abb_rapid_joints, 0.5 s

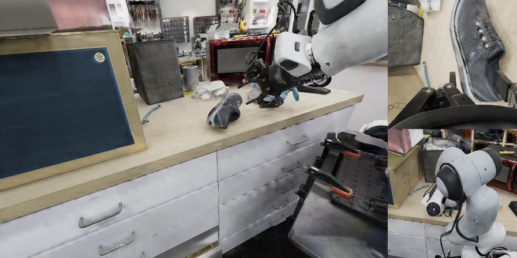R joints -12 -23 35 -163 -123 157 54, 434 111 126, 84 -17 -52, -54 -5 -84, 53. Camera 192 565 283, 65 -58 -48, -70 -71 -9
MoveAbsJ [-12.2,-22.8,35.4,-162.8,-122.6,157.1,53.7], vmax, fine, tool0;
g_MoveTo 52.9;

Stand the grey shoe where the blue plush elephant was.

MoveAbsJ [-10.3,-14.4,34.1,-161.4,-137.0,152.1,64.5], vmax, fine, tool0;
